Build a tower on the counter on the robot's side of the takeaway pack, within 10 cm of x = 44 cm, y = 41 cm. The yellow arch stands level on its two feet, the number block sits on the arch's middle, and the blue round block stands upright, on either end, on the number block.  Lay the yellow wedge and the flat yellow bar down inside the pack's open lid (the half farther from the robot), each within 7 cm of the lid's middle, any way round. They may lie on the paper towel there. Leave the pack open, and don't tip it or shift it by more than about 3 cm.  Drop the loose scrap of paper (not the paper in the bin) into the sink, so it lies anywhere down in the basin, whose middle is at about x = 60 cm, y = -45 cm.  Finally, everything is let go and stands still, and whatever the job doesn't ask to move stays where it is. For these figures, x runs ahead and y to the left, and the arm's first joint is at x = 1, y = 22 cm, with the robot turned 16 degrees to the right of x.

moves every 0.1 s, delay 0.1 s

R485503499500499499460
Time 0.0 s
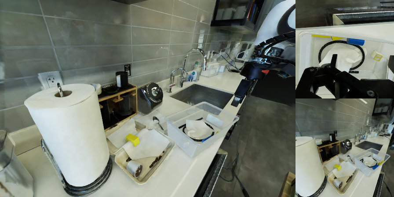C527 R591560352482598491428481434087e658471254

R471506498501499499460
R468506498501499499463
R459507498501499498473
R454507498501499498482
R451506500501499498491
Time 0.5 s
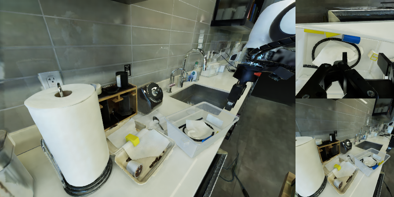C527 R582563350485598492429483431048e655469258

R448507500
R447508500501500498500
R446508500
R458505501501500499500
R458505501500500499500
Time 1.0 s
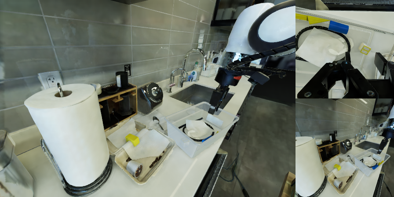C527 R566565349488599493431486429047e649467265

R456505501501500499500
R450506500501500499500
R458505500
R457506500500500499500
R455507501500500499500
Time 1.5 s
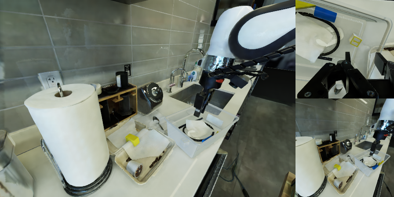C527 R553568348490599494432489428047e641466271

R450507501501500498500
R459506501
R457507501501500498500
R456507502502499498500
R451507502502499498500
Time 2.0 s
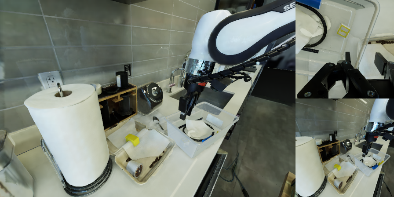C527 R537571347491599494433490426047e631466279

R460506502502499498500
R459507502502499497500
R457507503503500497500
R451507502503499497500
R460506502
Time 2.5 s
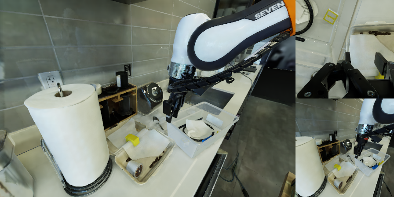C527 R524573346494600495435492425047e622468285

R458507502
R457507502502500497500
R452507502502499497500
R462506501502500497500
R461507500501500496500
